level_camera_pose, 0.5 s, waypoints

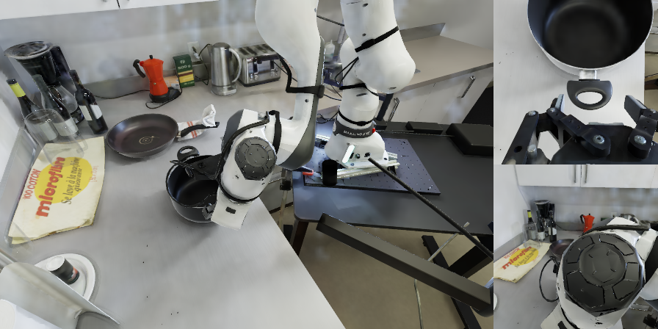R -57 571 432, -21 90 38, 87 0 50, 88. Camera 1136, 0 68 73, 100 0 0
R486643358479590538587500550088

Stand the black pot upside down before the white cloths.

R482659364479590538587499549088
